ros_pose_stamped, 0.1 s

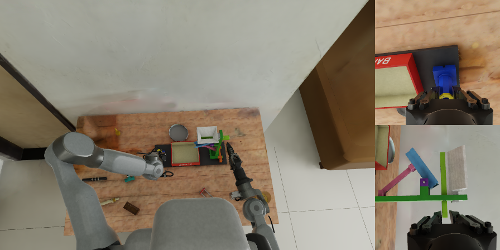R 454 -227 222, 97 25 -1, 1 2 100, 19. L 486 111 55, 51 -4 -86, 8 100 0, 26. Camera 48 -18 1272, 44 -2 -90, -4 -100 0
right_pose: {position: {x: 0.4542, y: -0.2269, z: 0.2215}, orientation: {x: 0.431, y: 0.565, z: 0.554, w: 0.434}}
right_gripper: {position: 0.0188}
left_pose: {position: {x: 0.4858, y: 0.1109, z: 0.0554}, orientation: {x: 0.038, y: 0.964, z: -0.012, w: 0.263}}
left_gripper: {position: 0.0260}

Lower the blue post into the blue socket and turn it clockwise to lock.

right_pose: {position: {x: 0.4542, y: -0.2269, z: 0.2215}, orientation: {x: 0.431, y: 0.566, z: 0.554, w: 0.434}}
right_gripper: {position: 0.0190}
left_pose: {position: {x: 0.4861, y: 0.1118, z: 0.0552}, orientation: {x: 0.113, y: 0.959, z: -0.033, w: 0.258}}
left_gripper: {position: 0.0000}
